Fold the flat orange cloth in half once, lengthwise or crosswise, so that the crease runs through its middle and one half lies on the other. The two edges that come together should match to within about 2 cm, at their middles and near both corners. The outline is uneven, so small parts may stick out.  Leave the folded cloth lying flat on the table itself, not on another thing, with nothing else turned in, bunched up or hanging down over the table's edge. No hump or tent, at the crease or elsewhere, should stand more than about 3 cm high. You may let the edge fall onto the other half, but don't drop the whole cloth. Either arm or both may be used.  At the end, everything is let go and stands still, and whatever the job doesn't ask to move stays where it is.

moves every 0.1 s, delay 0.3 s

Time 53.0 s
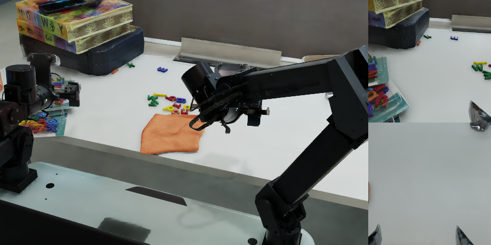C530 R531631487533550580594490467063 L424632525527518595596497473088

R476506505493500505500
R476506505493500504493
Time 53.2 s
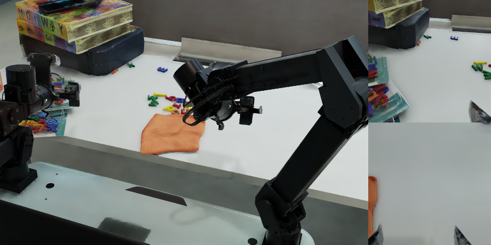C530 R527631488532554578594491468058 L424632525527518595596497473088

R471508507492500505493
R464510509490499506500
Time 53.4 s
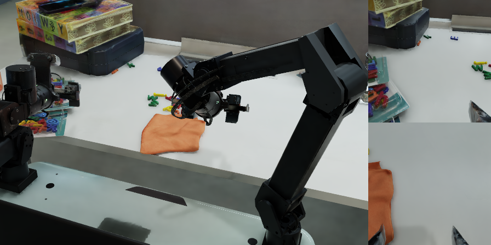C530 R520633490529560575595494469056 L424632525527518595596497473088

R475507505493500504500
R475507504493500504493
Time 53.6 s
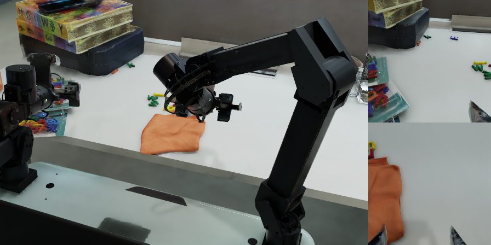C530 R515634492527564572595495469052 L424632525527518595596497473088

R471508506491500505493
R466510508490499506500
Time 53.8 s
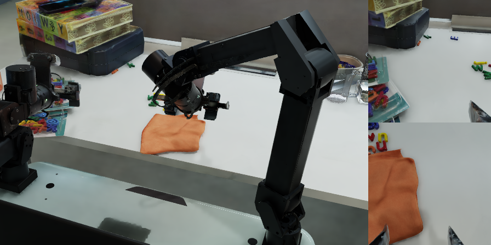C530 R509635494524568569595497470050 L424632525527518595596497473088

R476508504492499504500
R480508503494499503493
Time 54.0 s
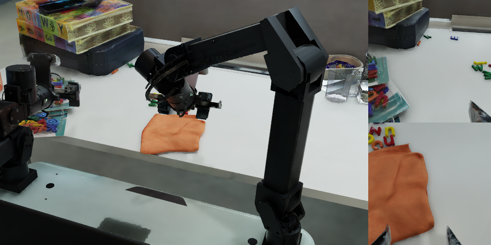C530 R504637496522572566595498470046 L424632525527518595596497473088

R482506503494500503493
R482506503495500503500
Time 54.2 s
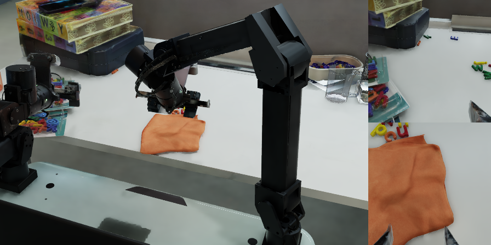C530 R498638497519576562596500471044 L424632525527518595596497473088

R486505501495500502500
R489504500496499501500
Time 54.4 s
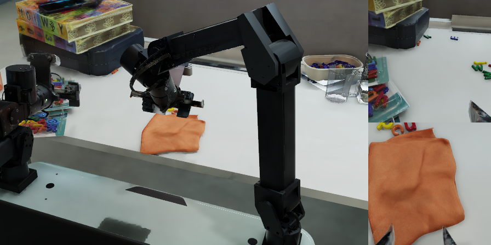C530 R494640499517579559596501471039 L424632525527518595596497473088

R491503500497499501500
R493502500497500501500
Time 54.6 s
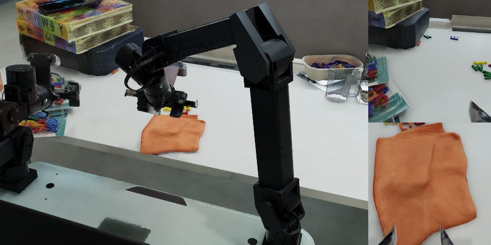C530 R491641500515581557596503471037 L424632525527518595596497473088

R493502499
R493503499497500500500
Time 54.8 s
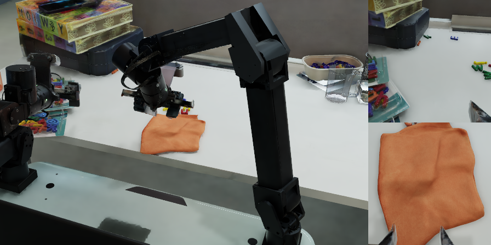C530 R489642500514582555596503471037 L424632525527518595596497473088

R493503499497500501500
R496502499
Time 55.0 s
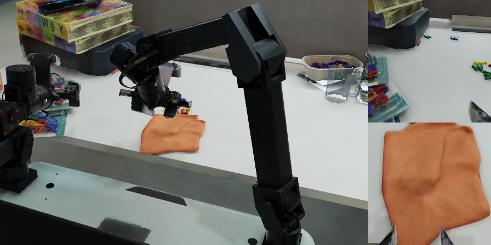C530 R487642501513583554596504471037 L424632525527518595596497473088

hold
hold
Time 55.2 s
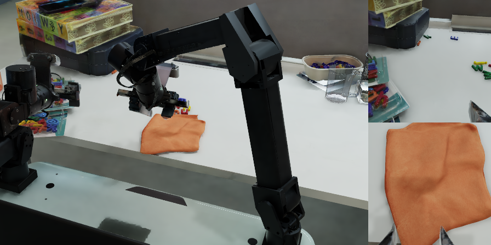C530 R486642501513584553596504471037 L424632525527518595596497473088

hold
hold
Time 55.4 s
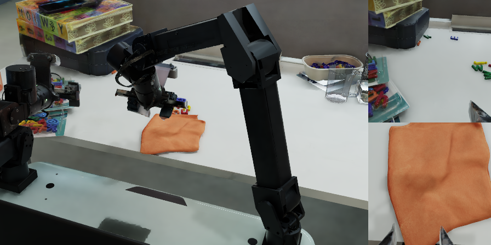C530 R485643501512584553596505471037 L424632525527518595596497473088

hold
hold
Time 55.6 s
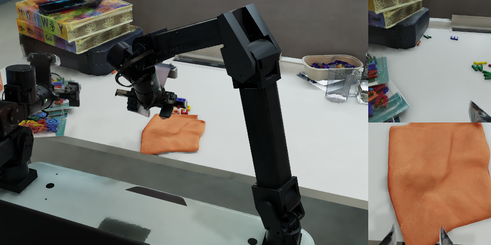C530 R485643501512584552596504471037 L424632525527518595596497473088

hold
hold
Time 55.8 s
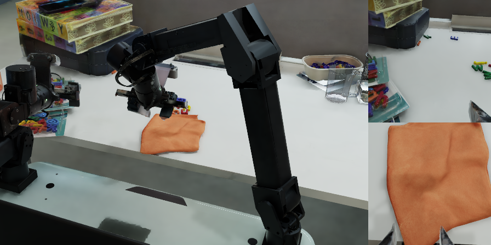C530 R485643501512584552596504471037 L424632525527518595596497473088

R495507512
R490515524498500500500
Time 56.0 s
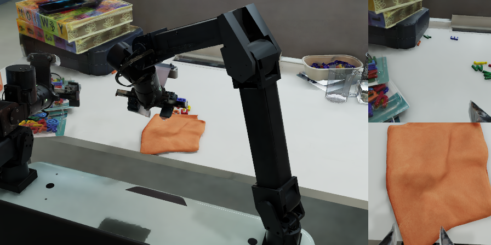C530 R485643501512585552596504471037 L424632525527518595596497473088

R493514521
R493514521
R490515526499499501500
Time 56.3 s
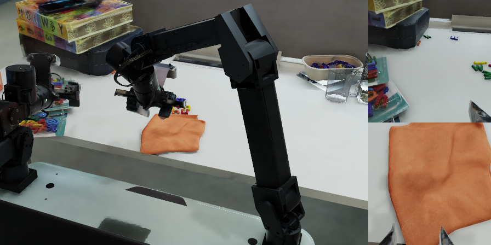C530 R484644503512585551595504471037 L424632525527518595596497473088

R492514522
R494513519498499501500
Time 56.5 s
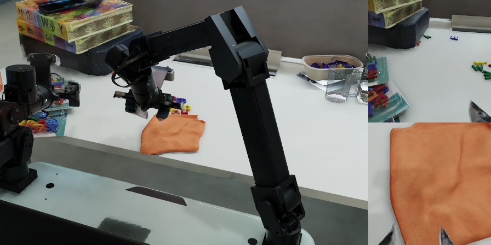C530 R483648507513586550595503470037 L424632525527518595596497473088

R492511518
R494513519
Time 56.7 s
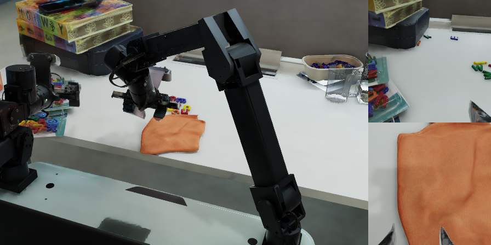C530 R481651512512586549595503470037 L424632525527518595596497473088

R495510514
R496509510
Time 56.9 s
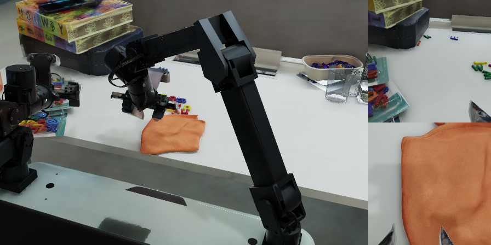C530 R479653515512587548595504470037 L424632525527518595596497473088

R498509507
R499509505
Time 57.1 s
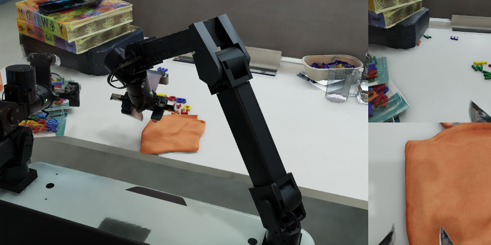C530 R478656518512587548595503470037 L424632525527518595596497473088

R499508504
R499508504
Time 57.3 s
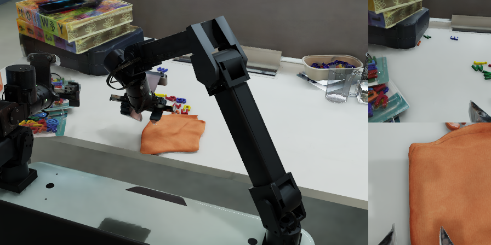C530 R478658519512587548595504470037 L424632525527518595596497473088

R500506503
R501506502
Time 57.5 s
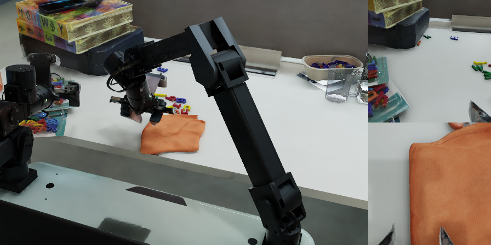C530 R477659520511587548595504470037 L424632525527518595596497473088

R501506501
R501506501
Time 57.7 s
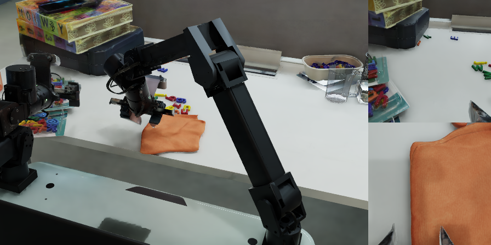C530 R477661521511587548595504470037 L424632525527518595596497473088

R501504501
R500502501
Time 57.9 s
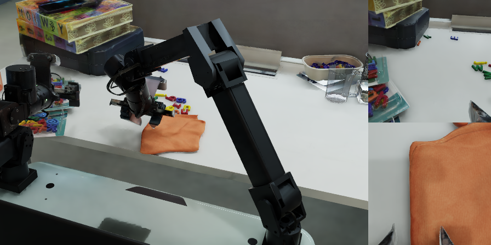C530 R477661521511587548595504470037 L424632525527518595596497473088

hold
hold
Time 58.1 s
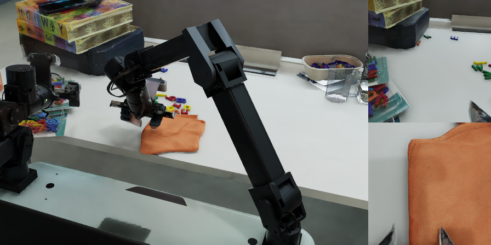C530 R477662521511587548595504470037 L424632525527518595596497473088

hold
hold
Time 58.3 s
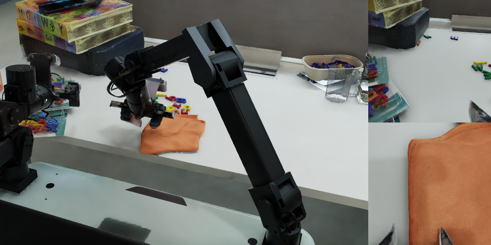C530 R477662521511587548595504470037 L424632525527518595596497473088

hold
R501501500499500500463
R501501500499500500463
R500501499499500500478
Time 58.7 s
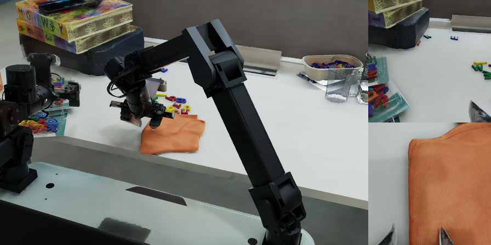C530 R477662521511587548595504471037 L424632525527519595596497473088

R501501499499500500492
R501500499499500500492
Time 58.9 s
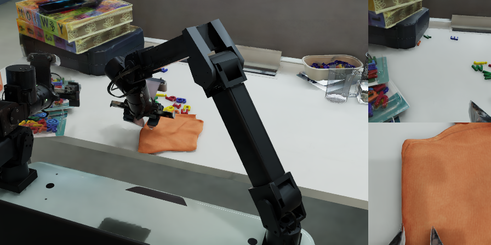C530 R477662521511587548595504471016 L424632525527519595596497473088

R501500499499500500492
R501490498
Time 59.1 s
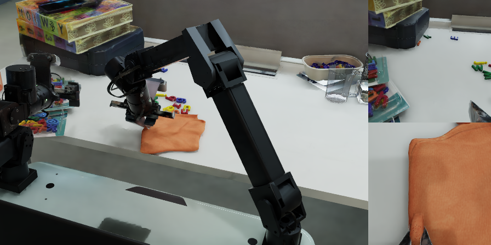C530 R477663521511587548595504471009 L424632525527519595596497473088

R501481498
R504470498
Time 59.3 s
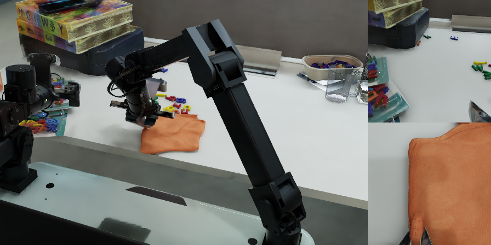C530 R477663521511587548595504471009 L424633525527519595596497473088

R506461499502499501492
R513457498502498501492
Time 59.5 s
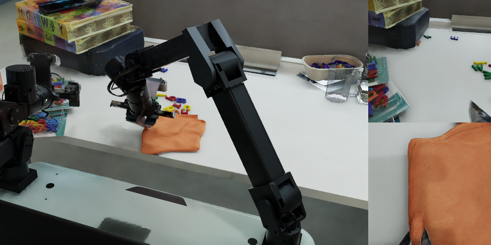C530 R478662520511588546596503471009 L424633525527519595596497473088

R518459497502497500492
R526466495503497503492
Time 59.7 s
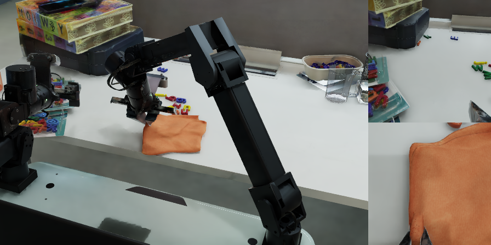C530 R479657520512588546596503471009 L424633525527519595596497473088

R528476494503496505492
R523481497503497506492
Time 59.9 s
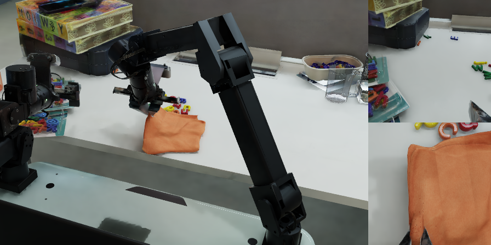C530 R481650519511588546596503472009 L424633525527519595596497473088

R517487500504497506492
R514493500504497506492
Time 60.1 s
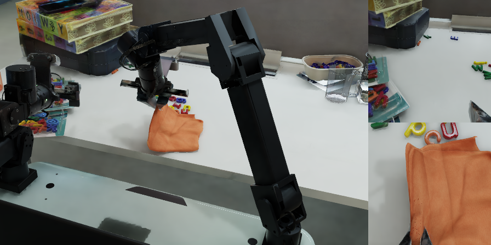C530 R487645517509588546596504474009 L424633525527519595596497473088

R512495501504498506492
R508495502504498506492
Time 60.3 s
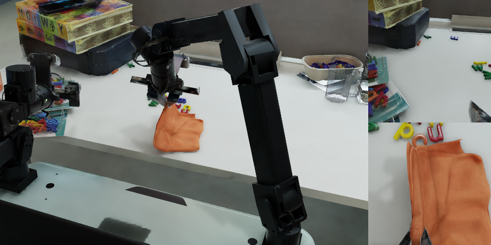C530 R492643516505588547597507475009 L424633525527519595596497473088

R505494503504498505492
R505494503504499504492
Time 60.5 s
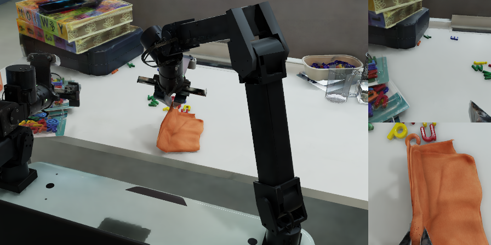C530 R495643515502588547597510476009 L424633525527519595596497473088

R505494503504499504492
R505494503504499504492
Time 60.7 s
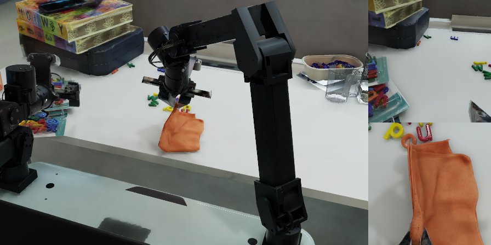C530 R497644514499588547596513477009 L424633525527519595596497473088

R504494503504499504492
R502494503504499503492
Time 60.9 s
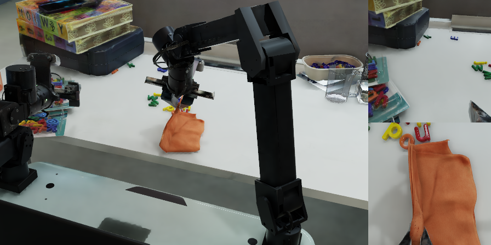C530 R498644514497588548596515478009 L424633525527519595596497473088

R500493504503499502492
R498493504503500502492
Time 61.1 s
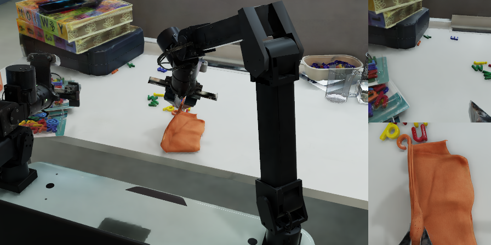C530 R500644514495587548596517478009 L424633525527519595596497473088

R498493504503500501492
R498493504503500501492
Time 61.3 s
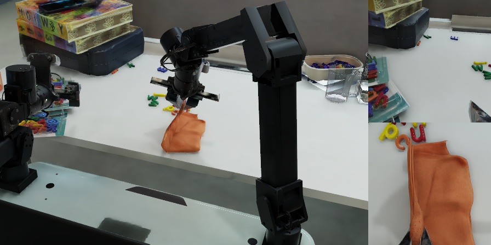C530 R501644514494587549596518479009 L424633525527519595596497473088

R498493504503500501492
R498494503
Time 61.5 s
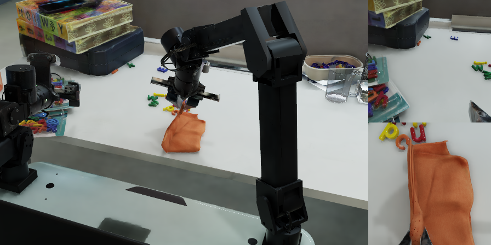C530 R501644514494587549596518479009 L424633525527519595596497473088

R499496503
R499498502
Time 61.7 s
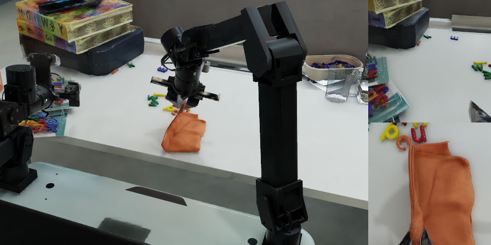C530 R501644514494587549596519479009 L424633525527519595596497473088

hold
hold
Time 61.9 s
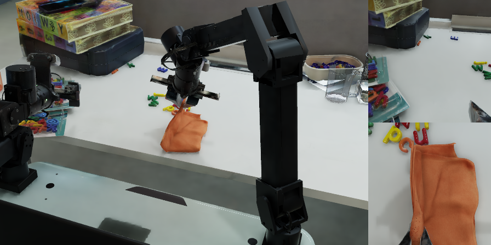C530 R500643514493586550596519480009 L424633525527519595596497473088

hold
hold
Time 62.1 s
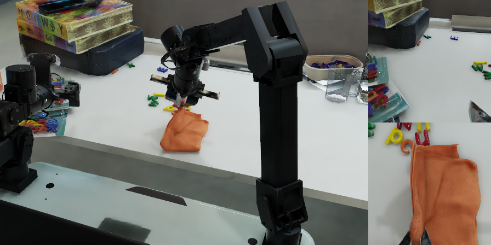C530 R500642515493586551596520480009 L424633525527519595596497473088

R514505497501499505492
R527511495502497510492
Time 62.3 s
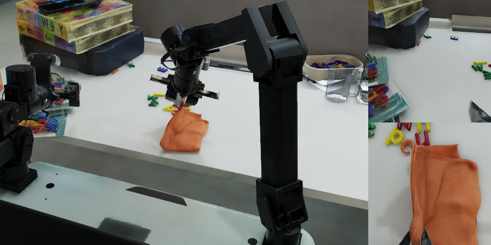C530 R500642515493586551596520480009 L424633525527519595596497473088

R526510496501497510492
R521514497502496512492
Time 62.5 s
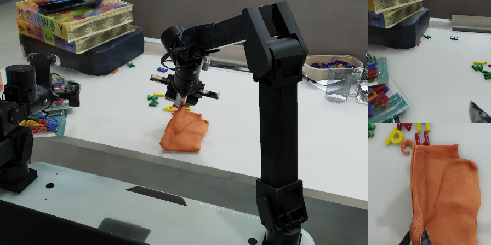C530 R501643514492586551596520480009 L424633525527519595596497473088

R517518495502495513492
R516516496502497511492
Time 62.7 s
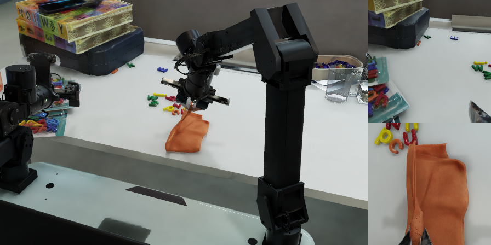C530 R507645513488585552595526480009 L424633525527519595596497473088

R510513499502497509492
R506513499502497508492
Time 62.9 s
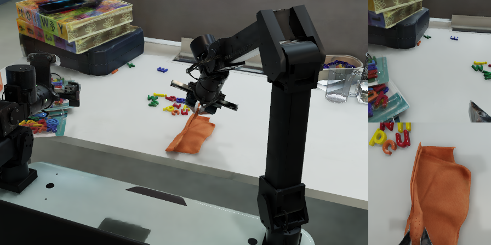C530 R511648512481583553593532482009 L424633525527519595596497473088

R506514498501497507492
R504512498501497506492
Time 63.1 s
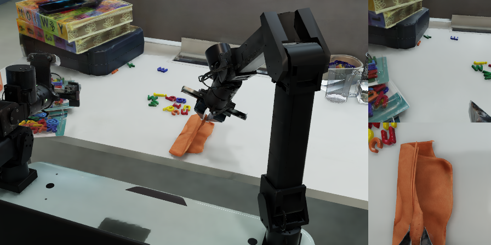C530 R515651512476581553591538483009 L424633525527519595596497473088

R502509499500498505492
R500508499500498504492
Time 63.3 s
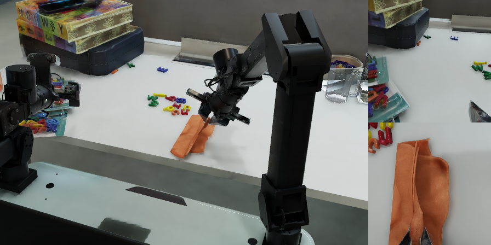C530 R517653512472579554589542484009 L424633525527519595596497473088

R500509498499498504492
R500510498499499504492
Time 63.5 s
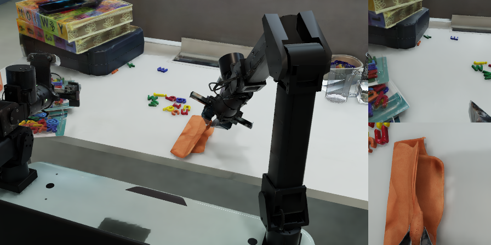C530 R518655512470578555588545486009 L424633525527519595596497473088

R500510498499499503492
R500510498500499503492
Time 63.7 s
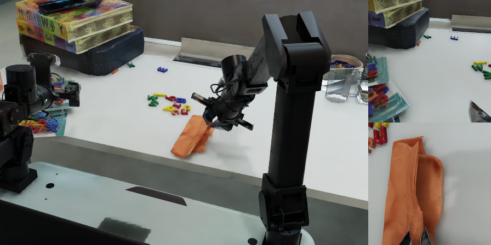C530 R518656512468577555588546486009 L424633525527519595596497473088

R500508498499499503492
R499505498499498502492
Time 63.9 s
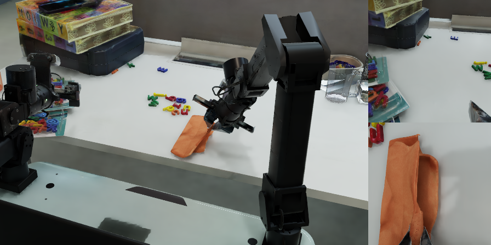C530 R519657512467577555587547486009 L424633525527519595596497473088

R498502498
R498502498
